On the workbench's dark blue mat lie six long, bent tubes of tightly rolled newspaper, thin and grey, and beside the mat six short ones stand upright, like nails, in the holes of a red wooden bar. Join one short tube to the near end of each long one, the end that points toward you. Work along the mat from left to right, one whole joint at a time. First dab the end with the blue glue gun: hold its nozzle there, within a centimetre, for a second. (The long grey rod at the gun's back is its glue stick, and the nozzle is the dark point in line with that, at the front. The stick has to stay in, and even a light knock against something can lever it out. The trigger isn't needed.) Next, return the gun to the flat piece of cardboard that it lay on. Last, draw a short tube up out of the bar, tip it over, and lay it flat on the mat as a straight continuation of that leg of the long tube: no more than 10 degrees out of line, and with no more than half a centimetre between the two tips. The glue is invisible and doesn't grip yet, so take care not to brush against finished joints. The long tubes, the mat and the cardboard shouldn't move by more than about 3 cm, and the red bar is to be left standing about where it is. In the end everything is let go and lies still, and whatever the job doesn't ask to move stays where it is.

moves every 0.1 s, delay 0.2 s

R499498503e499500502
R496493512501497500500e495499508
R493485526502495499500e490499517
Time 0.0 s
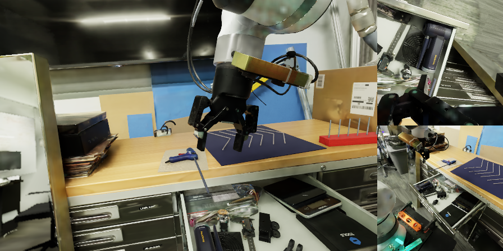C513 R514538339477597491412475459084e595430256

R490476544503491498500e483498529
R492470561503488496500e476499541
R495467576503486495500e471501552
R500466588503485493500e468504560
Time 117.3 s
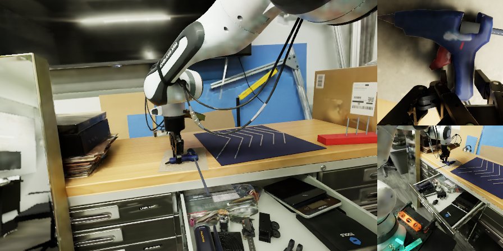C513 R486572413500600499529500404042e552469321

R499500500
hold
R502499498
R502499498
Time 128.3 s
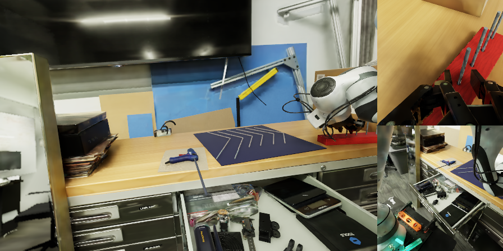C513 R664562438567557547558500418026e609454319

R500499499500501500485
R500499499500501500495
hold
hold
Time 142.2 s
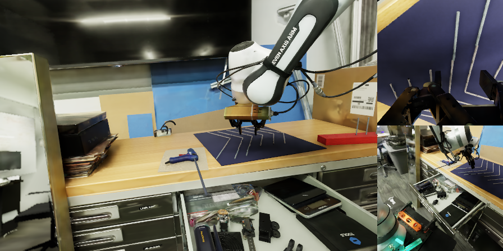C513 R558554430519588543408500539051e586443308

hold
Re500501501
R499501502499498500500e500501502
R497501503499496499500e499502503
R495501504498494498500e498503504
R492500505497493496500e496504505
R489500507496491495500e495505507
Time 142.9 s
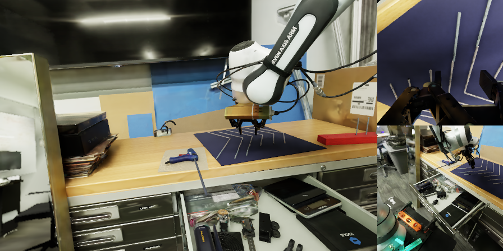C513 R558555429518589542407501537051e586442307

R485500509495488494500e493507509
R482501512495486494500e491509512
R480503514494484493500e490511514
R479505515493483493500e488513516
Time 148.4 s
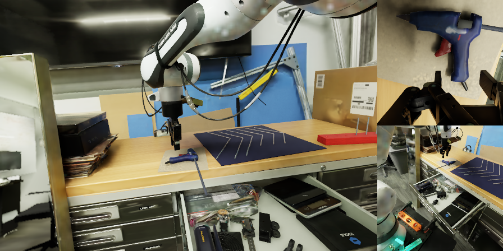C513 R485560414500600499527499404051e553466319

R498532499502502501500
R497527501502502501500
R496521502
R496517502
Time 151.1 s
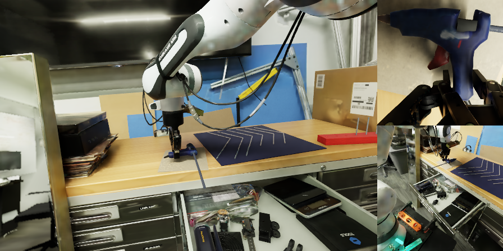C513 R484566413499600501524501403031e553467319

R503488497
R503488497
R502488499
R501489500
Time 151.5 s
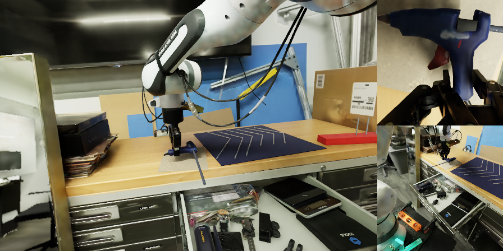C513 R485564413499600500524501403031e553466319

R501493500
R500498500
hold
R500503500
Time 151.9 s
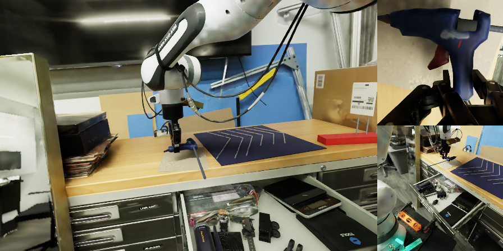C513 R485561413500600500524500403031e554465318

R500503500
R500502501
R500502501
R500502501
R500502500
R500502500
R500502500
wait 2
R510499501499500500490
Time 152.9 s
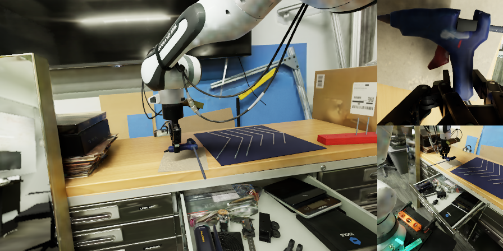C513 R485561413500600499524499403031e554465319

R520498501498500499490
R534497501495500499490
R545495500493499500490
R543493498493498500490
R545490496493498501490
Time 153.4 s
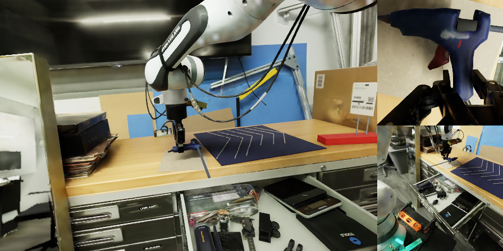C513 R490562414502600498522497403031e555465319

R545488493493497501490
R543489491493497501490
R545489491492497501490
R547489491492497501490
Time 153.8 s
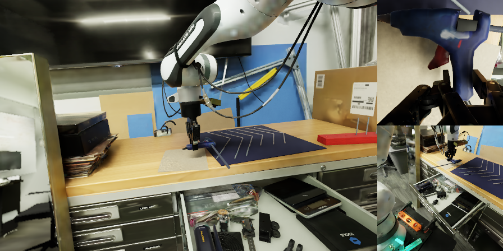C513 R504561416503600491521491403031e560463321

R544490491492497501490
R545490492492497502490
R545490492492498502490
R543490492493498502490
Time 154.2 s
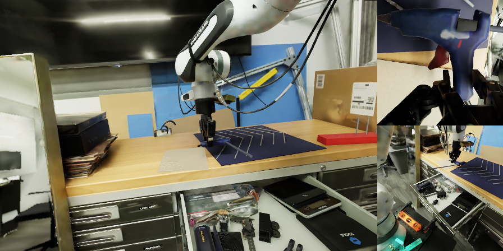C513 R518560416504599484521484404031e565461322

R544489493493498502490
R544489492493497502490
R541490493493497502490
R542490493493497502490
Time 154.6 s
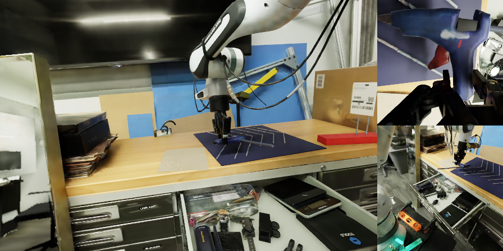C513 R532558416504597478521477405031e569460323

R543490494492498502490
R541489495493498502490
R542490497493498502490
R539491499493498502490
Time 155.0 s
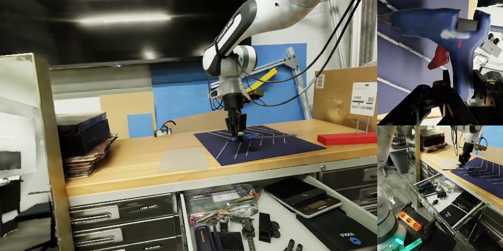C513 R546557415505596471521470407031e573459324

R536493500494498503490
R522495501496497503490
R513504502497497503490
R506511502497497502490
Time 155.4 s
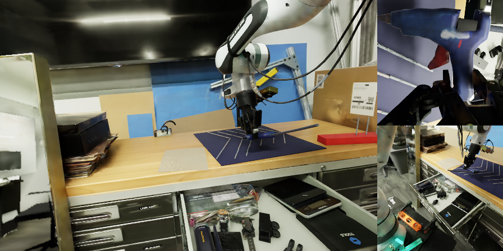C513 R559556414505594465520465409031e577460325

R504515502497497502490
R503513503498498502490
R503511504499498502490
R501509506500498502490
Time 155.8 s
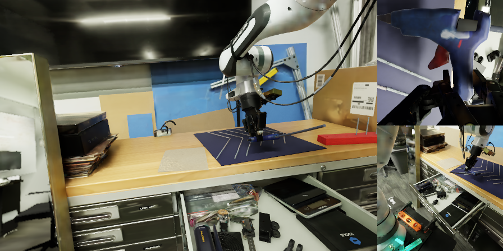C513 R562559414505593463521462410031e578461326

R500508507500498503490
R499508507501498503490
R499509508501498503490
R499510508501498503490
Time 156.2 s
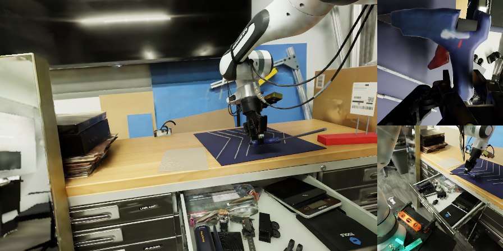C513 R562562413506592461520461410031e578462327

R499508507501498503490
R499505507502498503490
R499503508502498503490
R499501507502498503490
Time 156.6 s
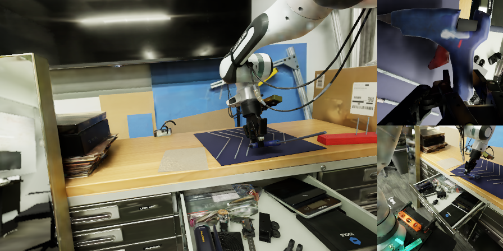C513 R562564413506592461520460410031e578463328

R499501506501498503490
R499501506501498503490
R499501505501498503490
R499501504
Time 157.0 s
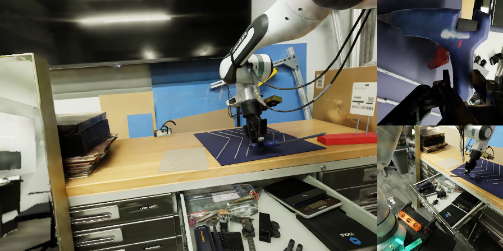C513 R562564414506592461521461410031e578463328

R499501503
R498500502
R498500501
hold
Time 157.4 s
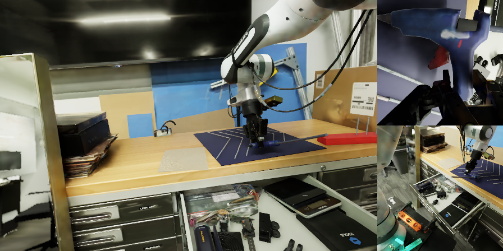C513 R563564415504593462523462410031e578463328

hold
hold
hold
hold
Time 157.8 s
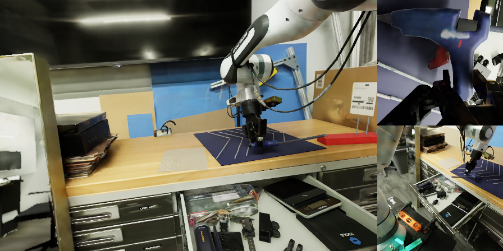C513 R562564415504593463524463410031e578464328

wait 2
R500490499
R500481499
R489470498501500500490
R479462496502500500490
R466469494504500500490
R457480492505501499490
R456491491505501499490
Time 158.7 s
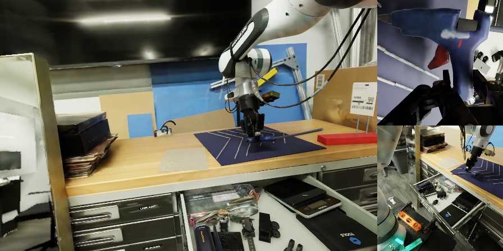C513 R559558417503594465525465410031e578463328

R454500492506502499490
R455504493507502499490
R459504493507502499490
R459504492507502500490
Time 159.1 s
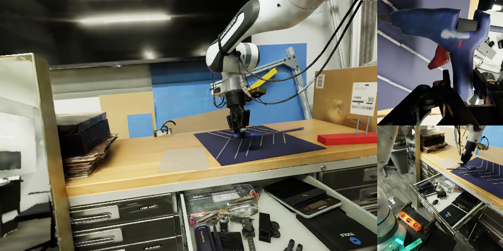C513 R544555416503595470527470408031e574461325

R459503492507502500490
R461503492507502500490
R459503492507502499490
R458503493508502499490
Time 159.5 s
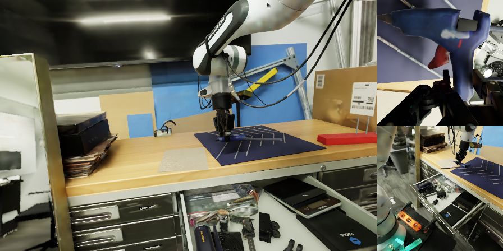C513 R530557416502597476528476407031e570461324

R460504493508502499490
R460505494508502499490
R460506495508501498490
R463506497508501498490
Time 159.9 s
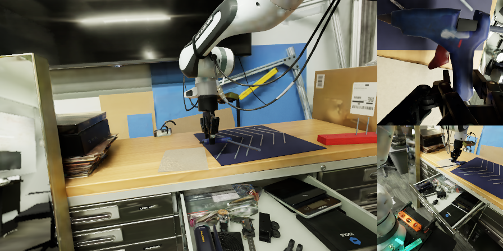C513 R516558415500598482528483405031e565461322

R461507498508501498490
R460508500509501497490
R462508502509501497490
R460510503509501497490
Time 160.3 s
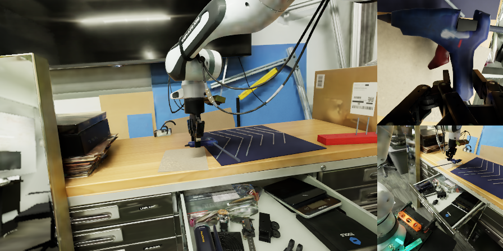C513 R503559414498599488528489405031e561462321

R458512505509500497490
R465511506508500497490
R475520506507501497490
R485527507506501497490
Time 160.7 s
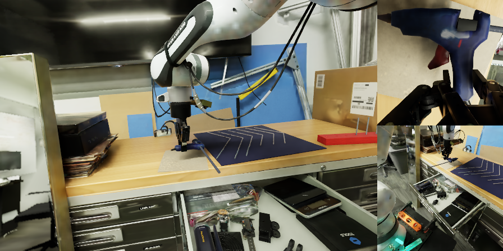C513 R490561413498600494529495404031e556464320

R494528507505501497490
R499525507504501497490
R501519506504501497490
R501513506503501498490
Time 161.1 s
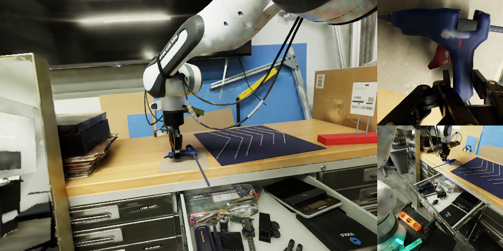C513 R484568413498600497529497404031e553468321

R501507505503501498490
R502505505503501497490
R502505505503501497490
R502505505503501497490
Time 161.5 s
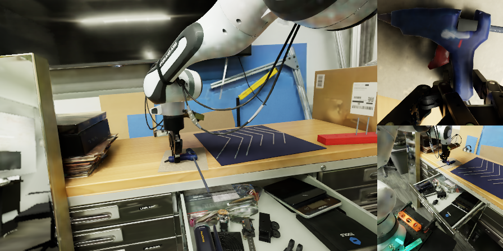C513 R484571413498600497529498404031e552470322

R502505504503501497520
R502505504503501497520
R502505503503501498520
R501504502502501498513
hold
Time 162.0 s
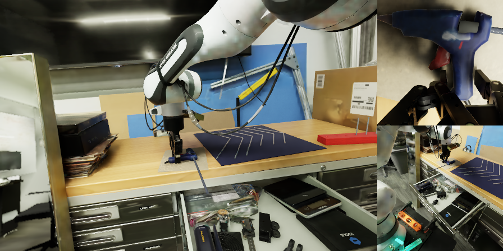C513 R485572414499600498528499404042e552470322

hold
hold
hold
hold
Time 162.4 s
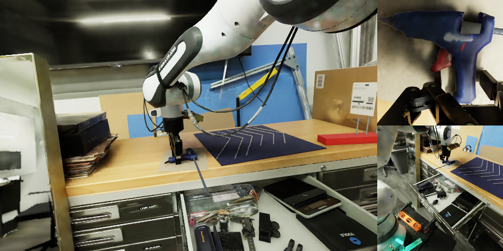C513 R485573415501600500528500404051e551471322

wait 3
R500492499
R500484499
R500472499
R501461497
R503457495
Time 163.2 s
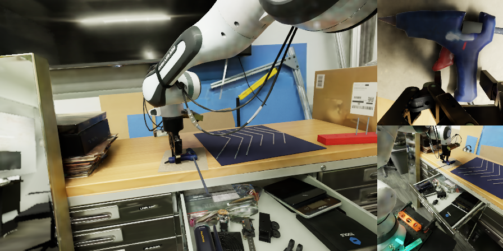C513 R484572415500600501528501404051e551471321

R504457494
R504469493
R504482493
R504492492
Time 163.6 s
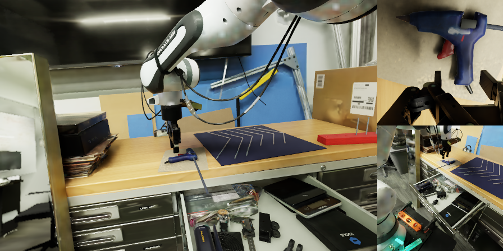C513 R484561416500600502527502404051e552468320

R504497493
R504497493
R504497493
R503497494
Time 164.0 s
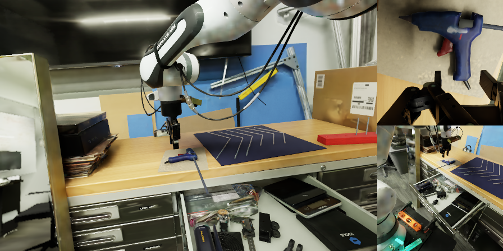C513 R484558416500600501528502404051e553467320

R502496496
R501497497
R501498498
hold
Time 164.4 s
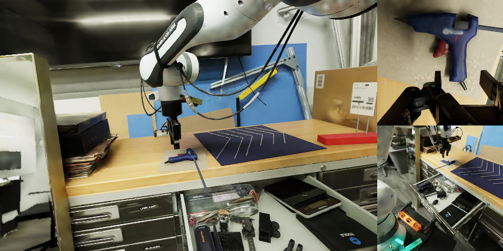C513 R485558415501600500528500404051e553467319

hold
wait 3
R504501501e502498500
R514501508502500499500e505497501
R530501519504501496500e509495503
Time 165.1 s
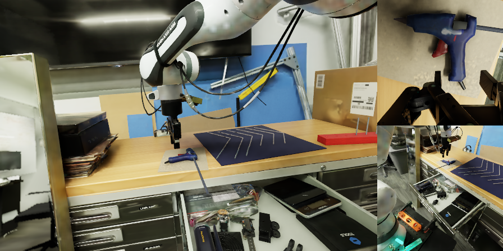C513 R485558415501600500528500404051e553466319

R550501531507502493500e515493505
R569501542510503491500e521492506
R585501550512504489500e526490507
R599499553514504487500e530488507
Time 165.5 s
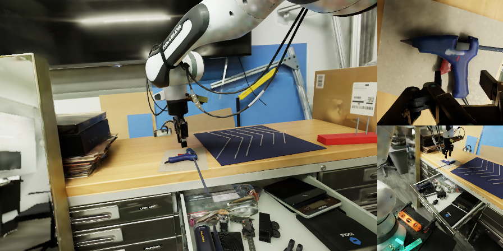C513 R494558420507600503526501404051e556465320

R611497552514503485500e533486506
R620495549515502484500e536485504
R626493545515501482500e538484502
R631491538514500481500e540483500
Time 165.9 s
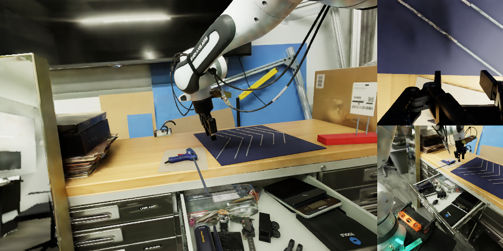C513 R526558436523596515523509403051e564463323

R632489530513499481500e541482498
R631488522511497481500e542482495
R629488513510495481500e542481492
R624489504508493482500e542481489
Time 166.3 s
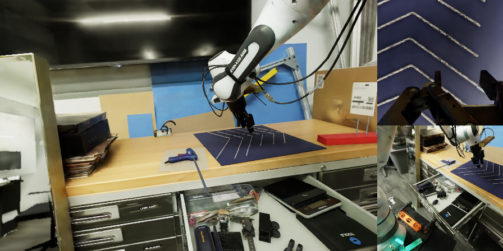C513 R569555449544586527525517405051e576459324

R616491495506492483500e540481487
R608493487504491484500e538482485
R598495480502490486500e536483483
R588498475501490487500e533483482
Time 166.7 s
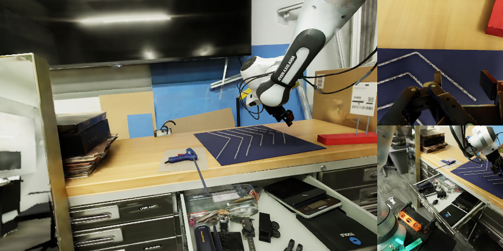C513 R611552452560572535534517407051e588455323

R578500471499490489500e530484481
R567502468498490491500e527486481
R557504467497490493500e524487481
R547504468497490494500e520488482
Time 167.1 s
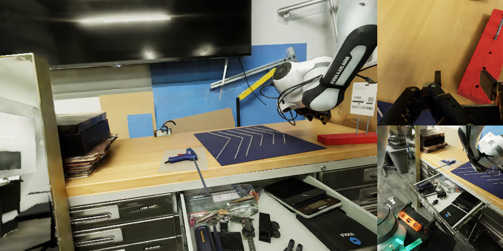C513 R642551444568561540544510411051e599451319

R538505471497491496500e517490484
R528504475498493497500e513492486
R519503481498494498500e510493489
R510501488499495499500e507495492
